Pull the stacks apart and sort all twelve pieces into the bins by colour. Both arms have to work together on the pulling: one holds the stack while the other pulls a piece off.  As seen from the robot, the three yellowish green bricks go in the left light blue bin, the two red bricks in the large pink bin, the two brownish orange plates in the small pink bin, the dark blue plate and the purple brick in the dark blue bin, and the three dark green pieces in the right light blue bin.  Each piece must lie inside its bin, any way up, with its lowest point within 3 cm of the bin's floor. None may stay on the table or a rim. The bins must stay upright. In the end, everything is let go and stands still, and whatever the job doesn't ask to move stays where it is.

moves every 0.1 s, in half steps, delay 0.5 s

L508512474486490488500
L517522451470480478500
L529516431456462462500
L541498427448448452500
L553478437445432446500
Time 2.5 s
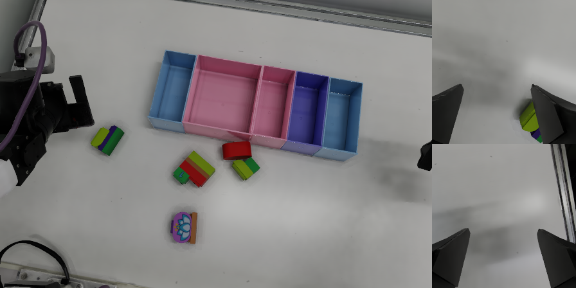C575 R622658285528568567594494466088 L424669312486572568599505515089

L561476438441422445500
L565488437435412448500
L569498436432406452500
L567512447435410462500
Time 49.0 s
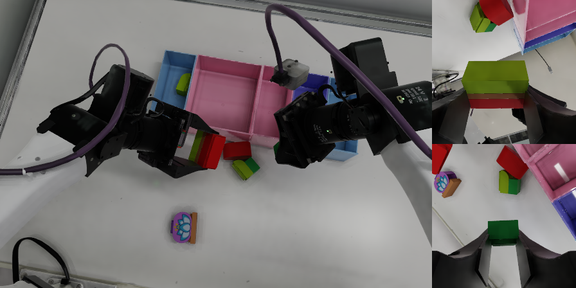C575 R543649286448585510563530571031 L503652284564576509530465589063

R570584556515470481490
R536596535508484487490
R516606522504492489490
R509606503497496492490
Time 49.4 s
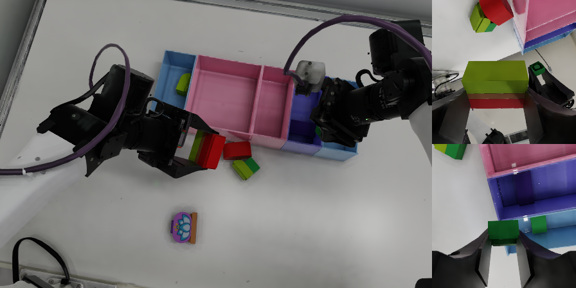C575 R564655299458590510531504595031 L503652284564576509530465589063

R505598495493498493490
R505574493493498493490
R505558491491498493490
R505542493493498493514
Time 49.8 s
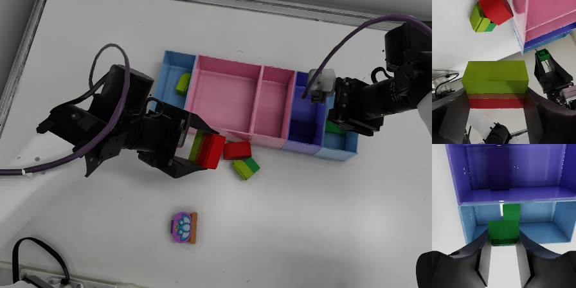C575 R571666303461592510519498598031 L503652284564576509530465589063

R507534495493500493514
R507530493493500493513
R507530491493500493500
R507530491491500493500
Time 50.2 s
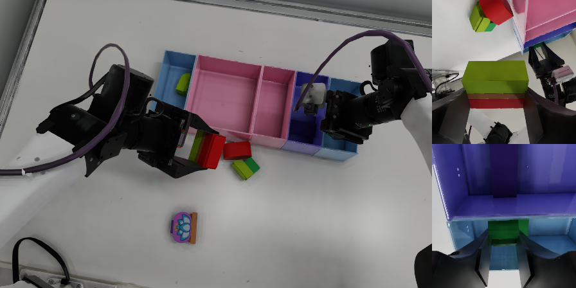C575 R571675302462592508519500598031 L503652284564576509530465589063

R507530491491500493500
R507526493493500493500
R505516495495500495500
R502504498
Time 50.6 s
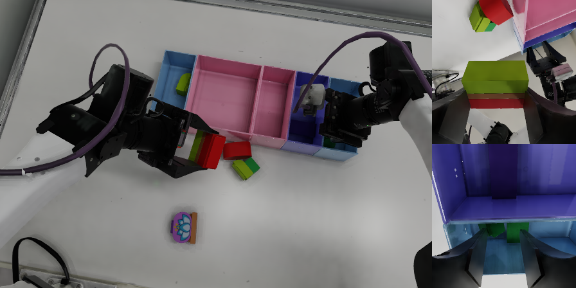C575 R571676303462592508519499598044 L503652284564576509530465589063

hold
hold
hold
hold
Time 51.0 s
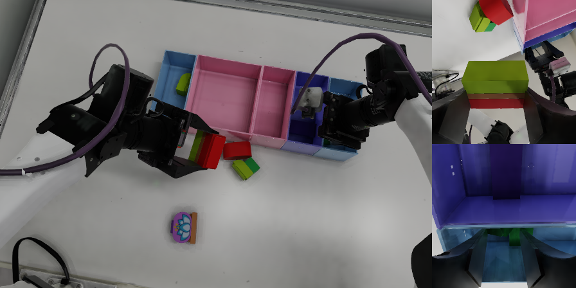C575 R572679302464593505519502598044 L503652284564576509530465589063

R496492490496500503500
R497484480490500502500
R498456476488504502500
R498428474486506502500
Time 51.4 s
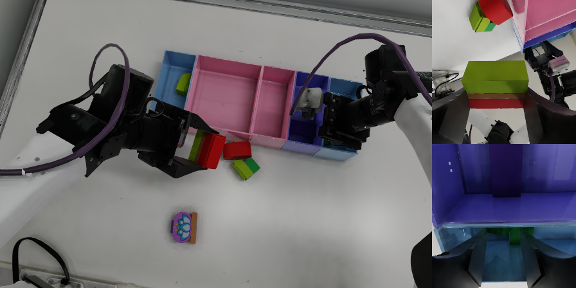C575 R573679302465594505519502598044 L503652284564576509530464589063

R487396492493524505500
R474380502497540509500
R433382496497572519500
R393382491496596529500
R355378476494614539507
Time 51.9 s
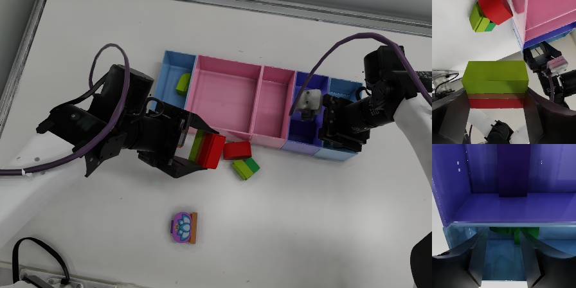C575 R573677299465594502519505598044 L503652284564576509530464589063

R332378472492620550507
R327384467485620561511
R329392468478618568507
R333396468471612575510
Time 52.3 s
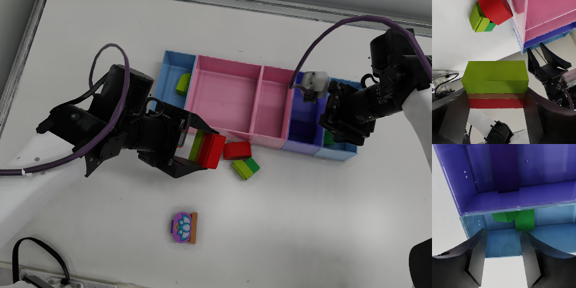C575 R567667299464593506542510590044 L503652284564576509530464589063

R333392470468606578506
R343396470471588575500
R354400473477572571500
R384432486488546553500
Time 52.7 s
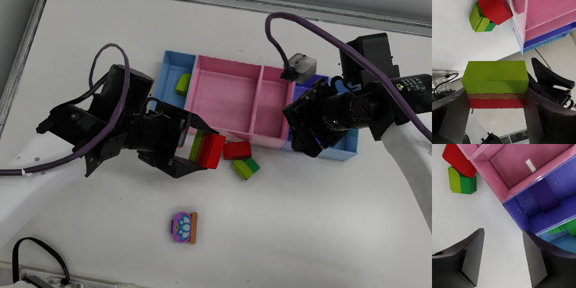C575 R543655291456587520578527557056 L503652284564576509530464589063

R411460498495524535500
R441478511501512522500
R462488516502506514500
R478492516502504510500
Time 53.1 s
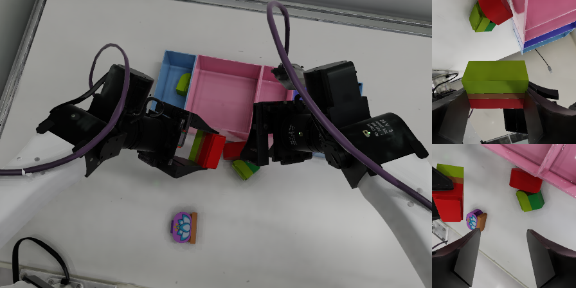C575 R521648282444578527583555513061 L503652284564576509530464589063

R486494514501502508500
R490488514505502507500
R490482512507500507500
R490480512507500507500
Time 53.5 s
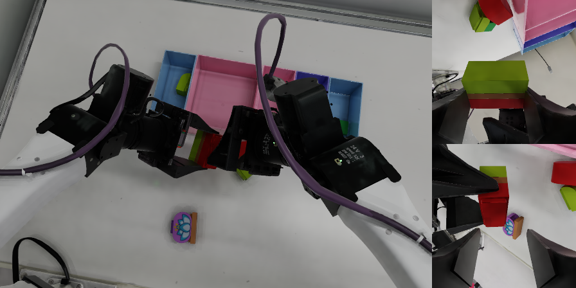C575 R510646280438573530577564503061 L503652284564576509530464589063

R490482512507500507500
R492482511507500507500
R493484509505500505500
R495486505503500506500
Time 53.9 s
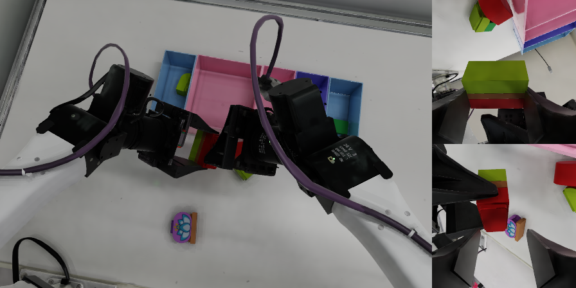C575 R510647280439574529577564501061 L503652284564576509530464589063

R496490501
R498492500
R500494500
R502496500
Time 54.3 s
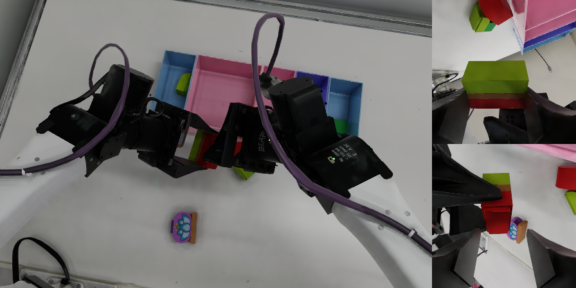C575 R509646281438572531576565502061 L503652284564576509530464589063

R502496500
R502496500
R502496500
R502496500
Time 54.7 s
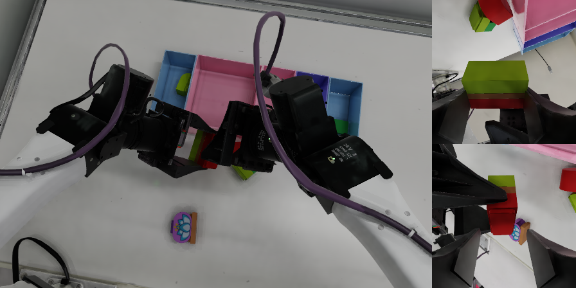C575 R508646282436571531575566502061 L503652284564576509530464589063

R502496500
R502496500
R502496500
R502496500
R502496500
R497498505
R491500509500500502500
R484508515501500504500
R477516524499502504500
R475522524499500504493
R477530522496500503493
R482528513496498501494
R485522508
R487516508
R487514508
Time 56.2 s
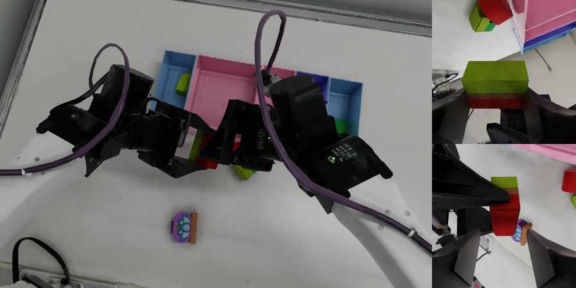C575 R507645283435569532574568502060 L503652284564576509530464589063

R487514508
R487514508
R489514508498500500460
R494510503498500500460
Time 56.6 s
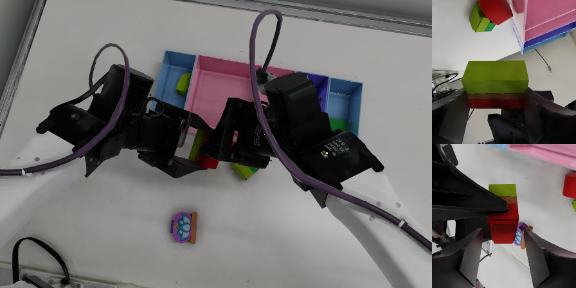C575 R506647284435570531574568501054 L503652284564576509530464589063

R498504502500500500460
R500502502500500500470
R500500502500500500470
R500502502500500500470
hold
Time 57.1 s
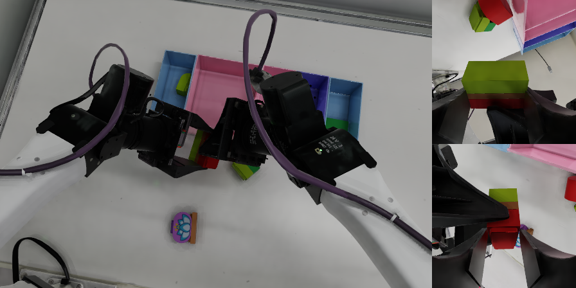C575 R505649284435570530573568501031 L503652284564576509530464589063

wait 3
L500500500500500498526
L500500500500500498526
L500500498500500498525
L501500496
R502494500 L501502494
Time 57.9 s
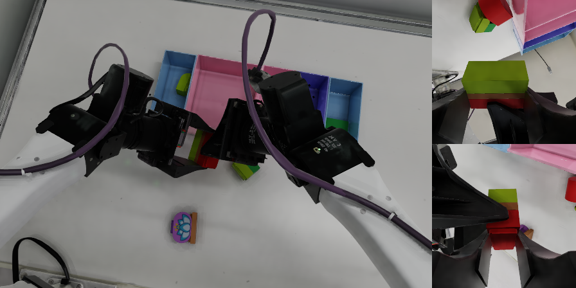C575 R505649285435570530573568501031 L503652284564576509530464589063

R502494500 L499502494
R502494500 L499502496
R502494500 L500508502500500500500
R500494500 L506512509502500500500
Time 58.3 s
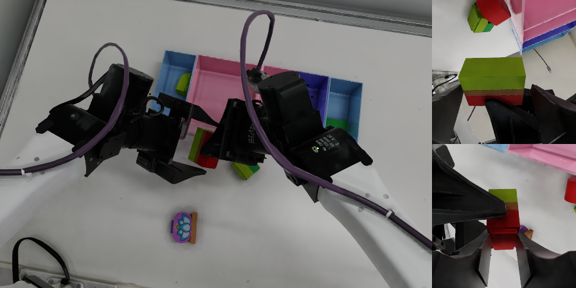C575 R505650285435570529574568501031 L503651285564576510529463588088

R500494498 L506528513
R500494498 L509544517
R502494500 L504556512496500503500
R500494500 L501568504489500506500
R500494498 L498560500489500506500
